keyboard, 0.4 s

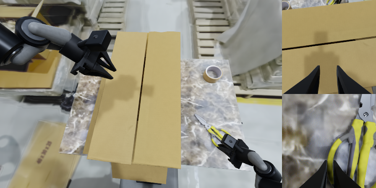R 319 709 34, -43 84 33, 61 1 79, 9. L -113 340 222, 62 77 -17, -25 -1 -97, 25. Camera 729, -6 91 40, 100 7 0

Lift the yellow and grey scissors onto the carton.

R> a3 r28 w2 i1 x9 L> d9 f2 s2 e2 z2
